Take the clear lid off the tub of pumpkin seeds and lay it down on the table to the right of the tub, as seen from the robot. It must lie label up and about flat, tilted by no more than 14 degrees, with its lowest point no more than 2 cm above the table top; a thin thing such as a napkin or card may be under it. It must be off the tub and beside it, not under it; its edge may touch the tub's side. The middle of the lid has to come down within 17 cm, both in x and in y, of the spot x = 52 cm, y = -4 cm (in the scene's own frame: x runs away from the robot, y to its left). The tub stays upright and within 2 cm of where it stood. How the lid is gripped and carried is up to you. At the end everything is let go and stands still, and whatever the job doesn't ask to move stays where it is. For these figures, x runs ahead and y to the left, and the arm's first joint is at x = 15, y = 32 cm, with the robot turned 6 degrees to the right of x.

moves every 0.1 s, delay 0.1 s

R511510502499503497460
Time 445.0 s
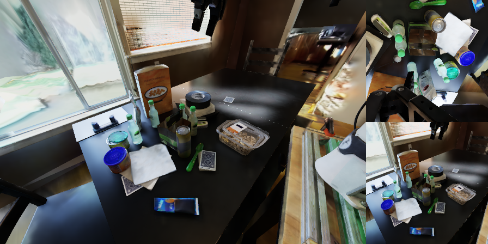C537 R512507358472596498449483416088e629429293

R522519504499506495460
R539534508498508492461
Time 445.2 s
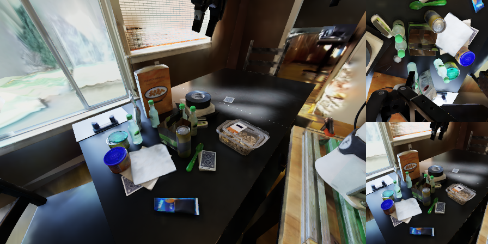C537 R513509358473596497448483417074e629429293

R552544511498510491471
R561549512498511491482
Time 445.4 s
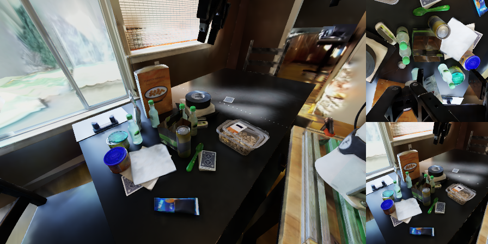C537 R519515360477597497444484419053e629429293

R565550511498511491492
R565549511499511492500
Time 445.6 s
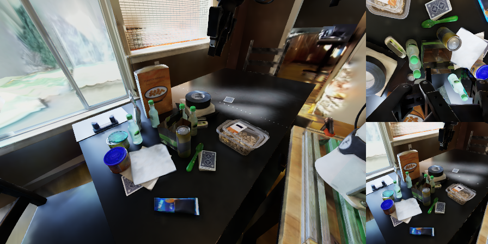C537 R526521362481598496440485421045e629429292

R563549510500511493500
R561550509500511493500
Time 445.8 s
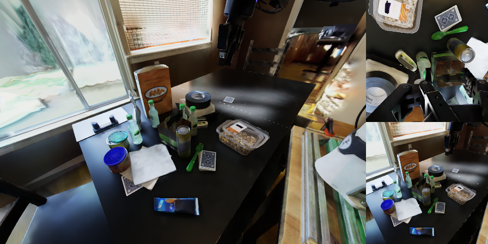C537 R537531364487599494435487425045e630429292

R559552509500511493500
R557554509500511493500
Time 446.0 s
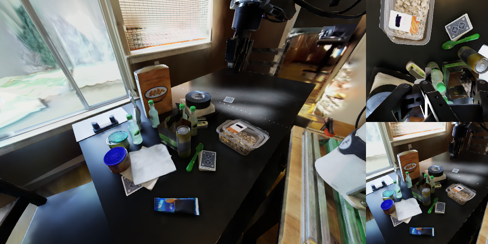C537 R543537365490599494432489428045e630429291

R555556509500511492500
R551560510500511492500
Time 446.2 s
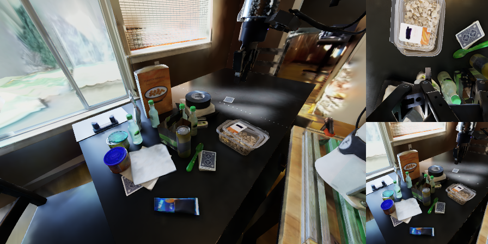C537 R554547367494600493427491432045e629429291

R547563510500511491500
R542567510499511491500
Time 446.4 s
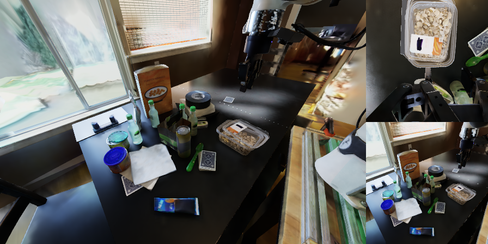C537 R561556368498600493424494436045e626428294

R538570510499511491500
R530569509499509493500
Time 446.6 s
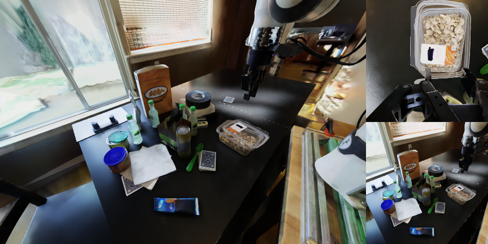C537 R565563368501600493421496439045e622428297

R523566508500506495500
R515556506500503497500
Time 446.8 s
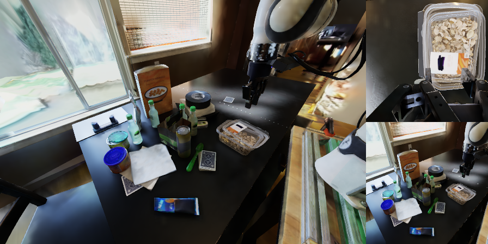C537 R570575369504600492418498442045e615427306

R510547505
R506533504
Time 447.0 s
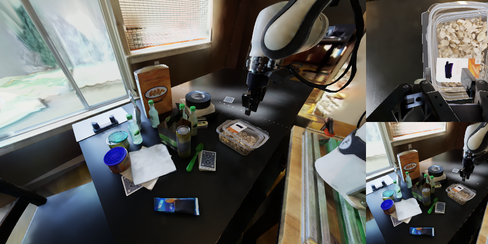C537 R572581370505600492418499443045e610428312

R503523504
R501512504
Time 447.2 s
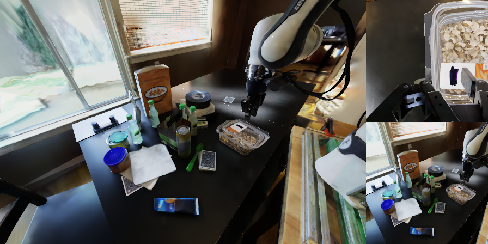C537 R573586369506599491418500443045e606429316

R500505505
R499501505
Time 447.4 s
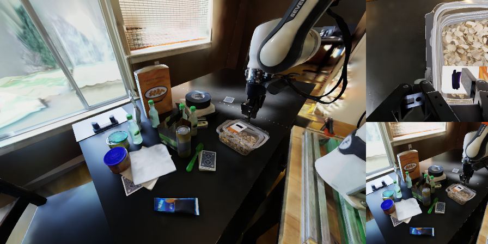C537 R573589369507599491418501443045e604430319

R499499505
R499499504
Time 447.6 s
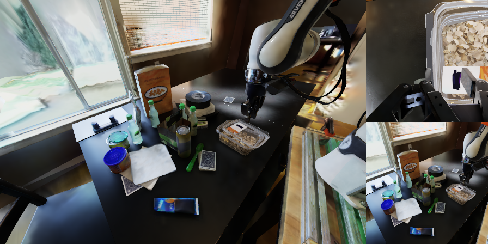C537 R573589369507599491418501443045e604430319

R499499504
R500499503
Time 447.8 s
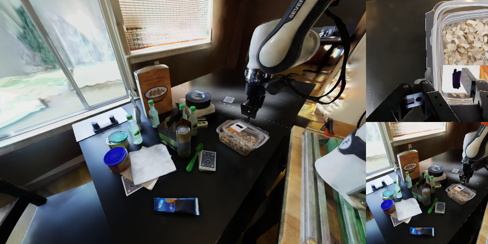C537 R573589370506599492417500444045e604430319

R500499502
hold
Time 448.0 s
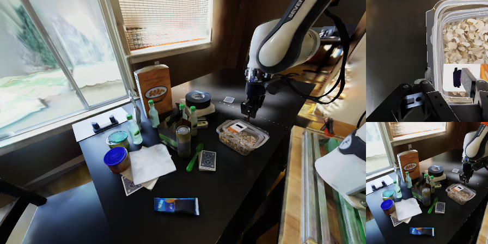C537 R573589370506599492417500444045e604430319

hold
hold
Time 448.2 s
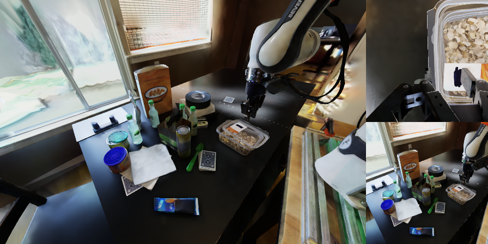C537 R573588371506600492417500444045e604430319

R501502499
R504504499
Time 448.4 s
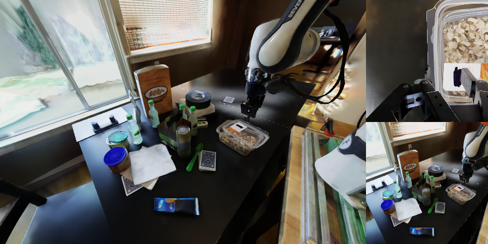C537 R573588371506600492418500443045e604430319

R505505499
R507506498
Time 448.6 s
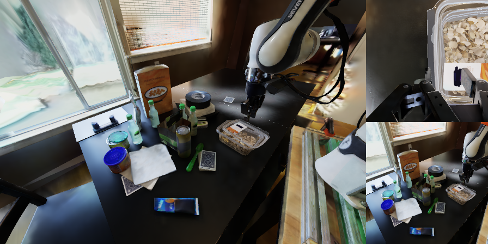C537 R573589371505600492418500443045e604430319

R508508497
R507507496
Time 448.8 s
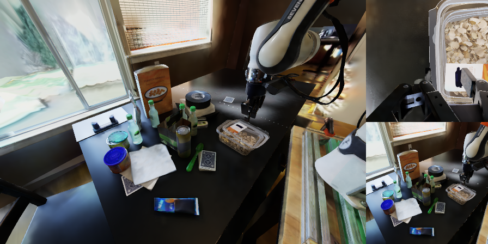C537 R574589371505600492418500443045e604430320

R508507495500499500500
R509507495
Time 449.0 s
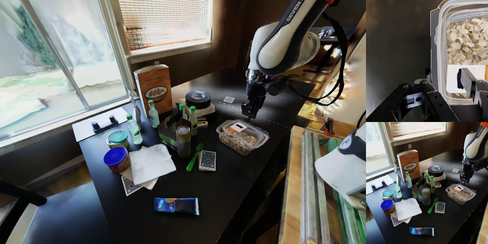C537 R574590371506600492418500443045e603430321

R509506495
R510507495
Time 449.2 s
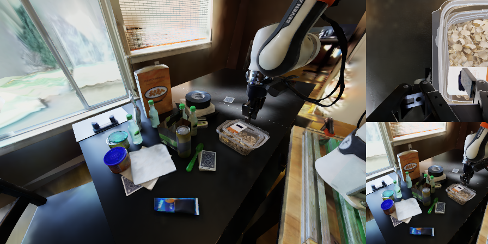C537 R575591371506600492418500443045e603431321

R510507495
R509507496
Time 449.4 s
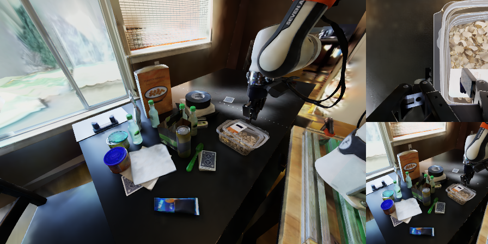C537 R576592370506600492418500442045e602431322

R509508496500499500500
R509508496
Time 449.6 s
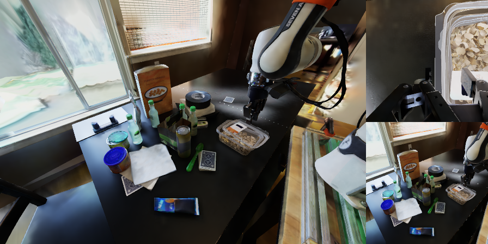C537 R576593370506600492418500442045e602431322

R509508496
R508508496
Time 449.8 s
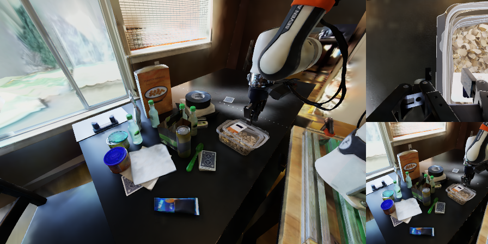C537 R577594370506600492419500442045e601431323

R507509497
R506508497
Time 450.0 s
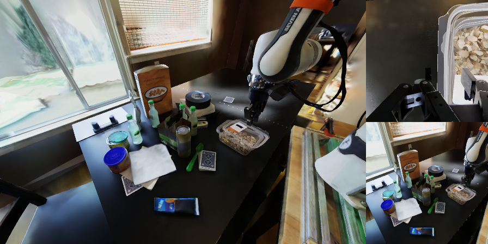C537 R578595370506600492419500442045e601432324

R506510497
R505510497
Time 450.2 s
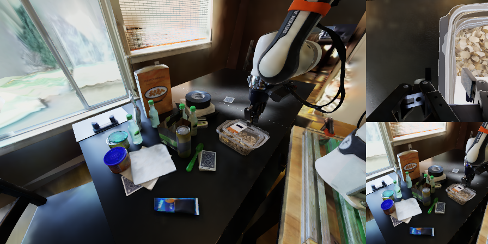C537 R578596370506600492419500442045e600432325

R504509497
R503509497
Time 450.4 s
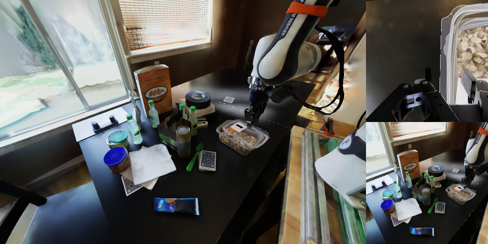C537 R578597370506600493419500442045e599433326

R502508497
R501507497
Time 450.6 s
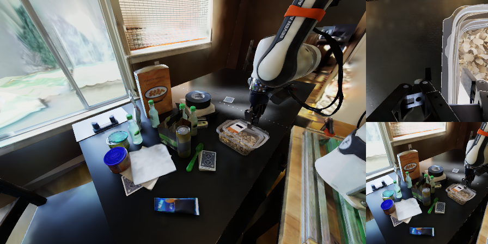C537 R579598370506600493419500442045e598433327

R500507497
R500507498
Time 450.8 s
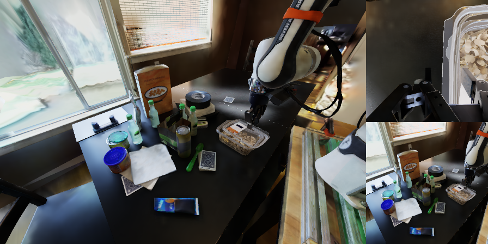C537 R579599370506600493419500442045e597434328

R500508498
R500508498
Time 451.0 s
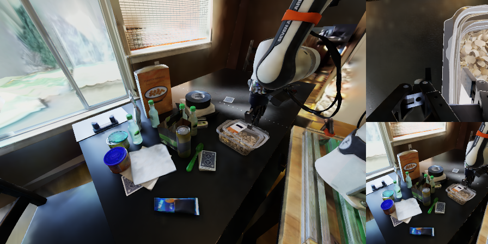C537 R579600370506600493419500442045e597434329

R500500500
hold
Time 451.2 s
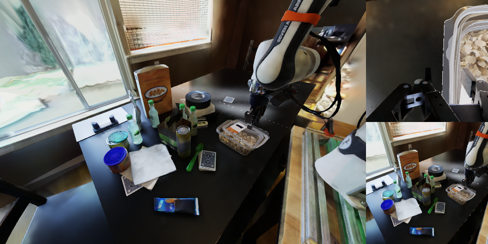C537 R579600370506600493419500442045e597434329

hold
hold
R500499500500500500460
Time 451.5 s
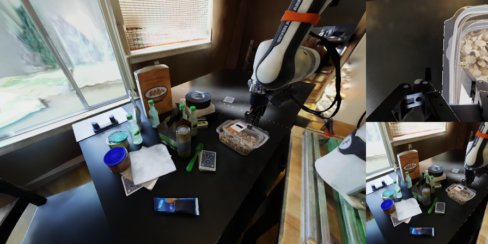C537 R579600370506600493419500442045e597434329

R500497500500500500460
R500497499500500500460
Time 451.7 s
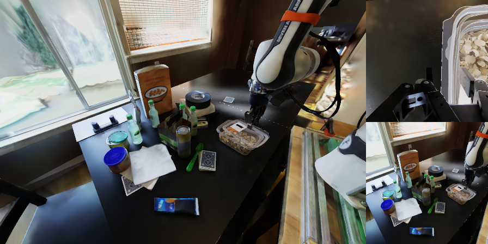C537 R579599370505600493419500442032e597434329

R501498498500500500468
R501498497499500500479
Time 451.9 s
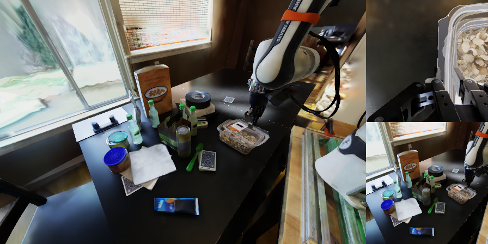C537 R579599370505600493419500442015e597434329

R502498497499500500484
R502498497499500500484
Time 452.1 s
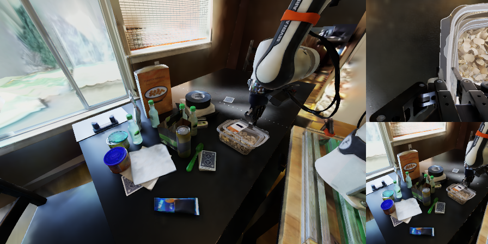C537 R579599370505600493419500442015e597434329

R502498497499500500484
R502493497
R502488497
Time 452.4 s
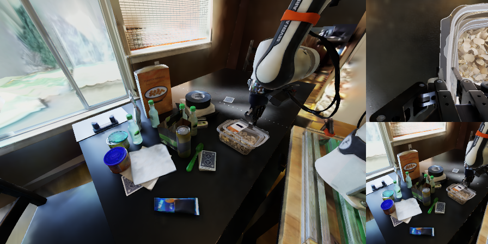C537 R579599370505600493419500442015e597434329

R502481497
R502475496
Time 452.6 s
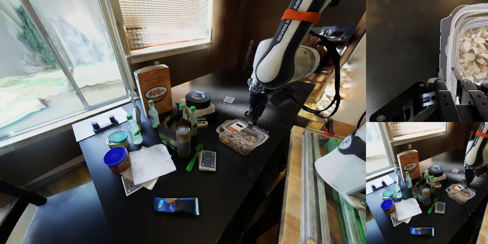C537 R579598371505600493419500441015e598434328

R502474496
R501475495
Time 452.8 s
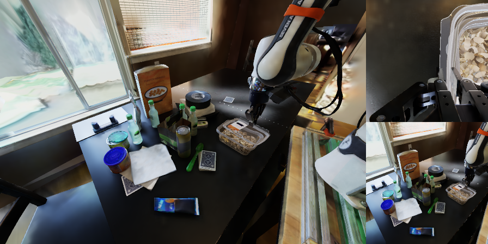C537 R579596371505600493420500440015e600432326

R501481493
R502487492
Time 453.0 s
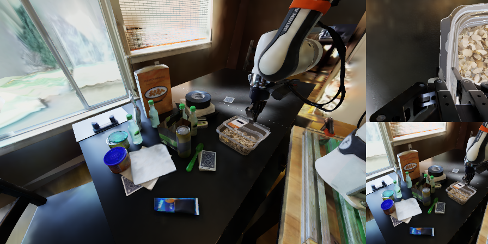C537 R578593372504600493420499440015e602431324

R503492491
R504494491
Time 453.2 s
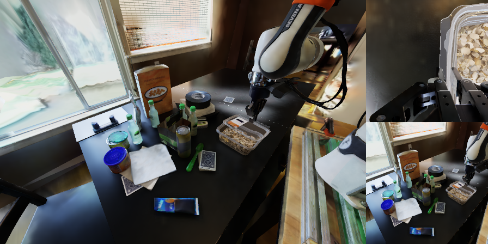C537 R578593372504600493420499440015e603431323

R504495491
R504494492
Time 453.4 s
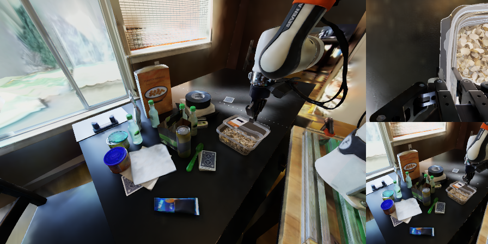C537 R578593371505600493420499440015e603431322

R503494493
R502495496
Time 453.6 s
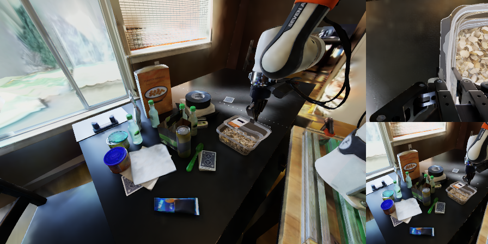C537 R579592370505600492420500441015e603431322

R502497498
R501499499
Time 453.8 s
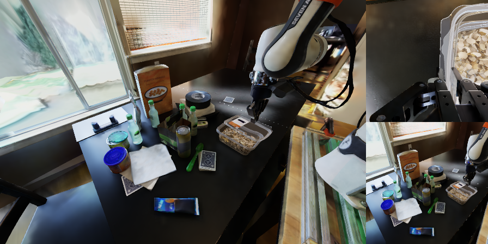C537 R579591370505600492419500441015e604430321

R501500501
hold
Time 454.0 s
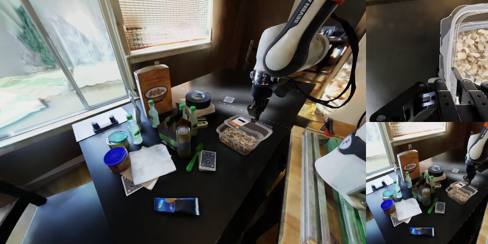C537 R579591369505600492419500442015e605430320

R501501502
hold
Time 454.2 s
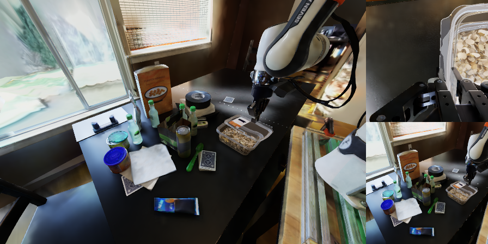C537 R579591369505600492419500442015e605430320

hold
hold
